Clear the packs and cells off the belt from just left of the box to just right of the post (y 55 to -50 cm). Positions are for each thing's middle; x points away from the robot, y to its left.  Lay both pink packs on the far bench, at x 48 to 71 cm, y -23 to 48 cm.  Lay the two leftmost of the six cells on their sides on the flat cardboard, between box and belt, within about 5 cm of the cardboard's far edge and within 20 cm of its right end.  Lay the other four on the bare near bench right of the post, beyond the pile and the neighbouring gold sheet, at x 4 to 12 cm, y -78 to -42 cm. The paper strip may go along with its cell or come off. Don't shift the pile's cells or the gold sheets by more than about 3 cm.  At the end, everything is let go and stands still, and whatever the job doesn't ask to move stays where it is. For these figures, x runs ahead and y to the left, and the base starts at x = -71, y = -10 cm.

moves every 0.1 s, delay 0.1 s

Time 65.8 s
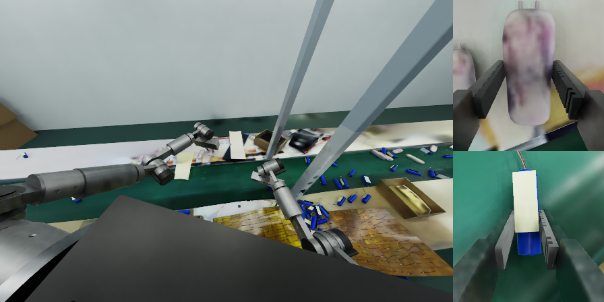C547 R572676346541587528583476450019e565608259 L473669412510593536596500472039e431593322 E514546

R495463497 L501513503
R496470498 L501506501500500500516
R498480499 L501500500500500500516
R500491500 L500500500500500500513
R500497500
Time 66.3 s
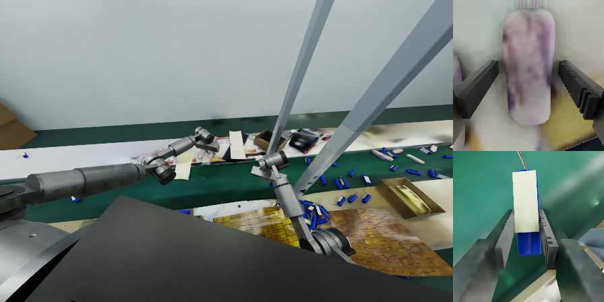C547 R570663345541587528583477450019e563608259 L473674413510593536596500472053e433593322 E514546

hold
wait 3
R498496493 L500493498
R496492485499499500490 L499487495
R494485467496499501490 L497473491500500500516
R492477453495499501490 L494462486500499500516
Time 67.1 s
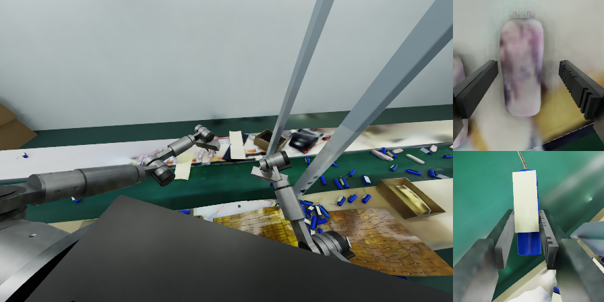C547 R569660340541587527584476451019e562609256 L474669411511593536596500472058e431594322 E514546

R495474445496498501490 L495457487500500500508
R498474442496498502490 L495457488
R507476442495498503490 L497468492
R515476443496498503490 L498480495
R529481448498500504490 L499491498
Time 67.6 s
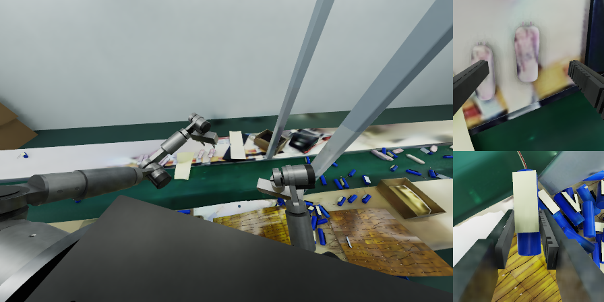C547 R568646311536591522587475457019e561617244 L472650406510593536596500471069e427597321 E514546

R540485454499500504490 L500498500
R552492466500501505490
R559497476501503505490
R563503487503504505490
R564507496504504505490
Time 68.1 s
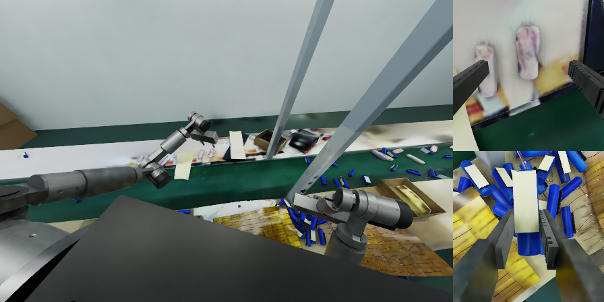C547 R593641292528594521588483455019e575625238 L472648406510593536596500472069e427597321 E514546

R564510504504506505490
R563512509505508505490
R559515517506510505490
R557517523507512505490
R547522533509515505490
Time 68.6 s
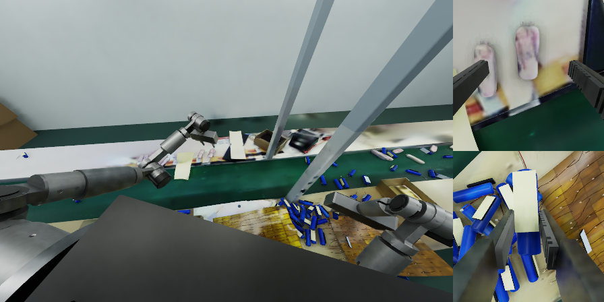C547 R626647297523594527582496443019e589627236 L472648406510593536596500472069e427597321 E514546

R541526542510518504490
R528535540509515502490
R519542536508513501490
R510539521504507500490
R505532510502502499490
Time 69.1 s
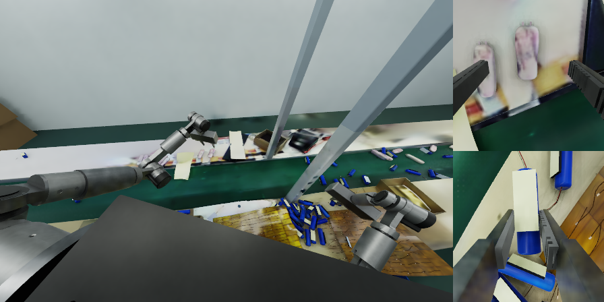C547 R643664316527590535564510424019e588626237 L472648406510593536596500472069e427597321 E514546

R502522504
R501514501
R501506501500500500514
R500501500500500500512
R500499500500500500508
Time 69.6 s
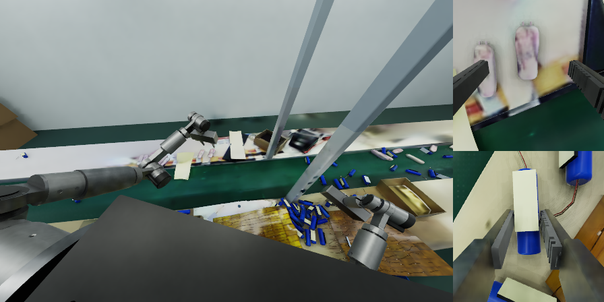C547 R644673317528589535563511423026e587627234 L472648406510593536596500472069e427597321 E514546

hold
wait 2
R498494498
R496488495
R493473491500500500539
R490460488500500500539
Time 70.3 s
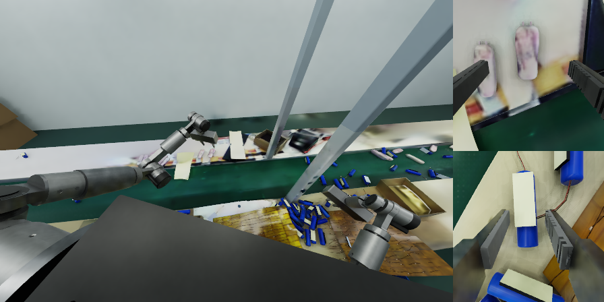C547 R643669316528589535562511423035e587627235 L472648406510593536596500472069e427597321 E514546

R490456488501500500529
R491455489501500500516
R494469492
R497480496
R499491498
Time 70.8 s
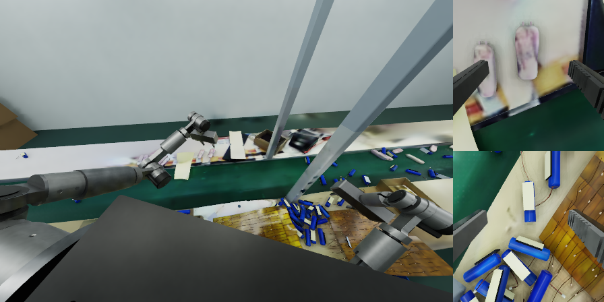C547 R639649310528589536562512423069e587625239 L472648406510593536596500472069e427597321 E514546

R500497500
hold
hold
hold
hold
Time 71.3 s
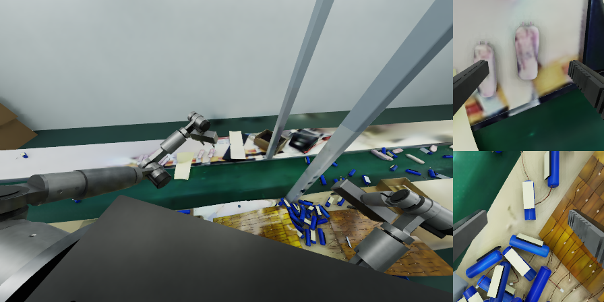C547 R639648310528589536562512423069e587625240 L472648406510593536596500472069e427597321 E514546

hold
hold
hold
hold
hold
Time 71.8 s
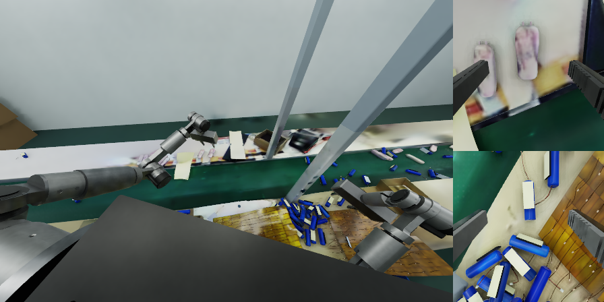C547 R639648310528589536562512423069e587625240 L472648406510593536596500472069e427597321 E514546

hold
hold
hold
hold
hold
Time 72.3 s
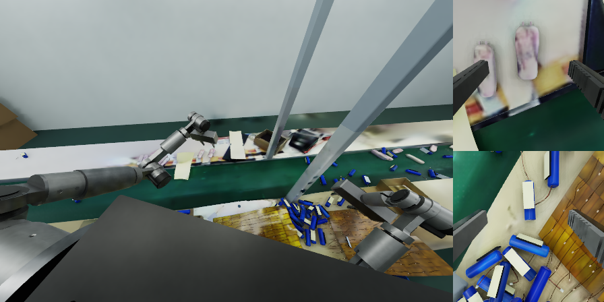C547 R639648310528589536562512423069e587625240 L472648406510593536596500472069e427597321 E514546

done
